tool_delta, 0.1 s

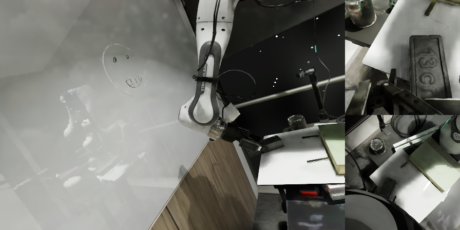R 214 372 615, 71 69 -16, -20 -1 -98, 88. Camera 445, -9 18 98, 90 43 0

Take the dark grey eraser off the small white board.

R497500501500500500500
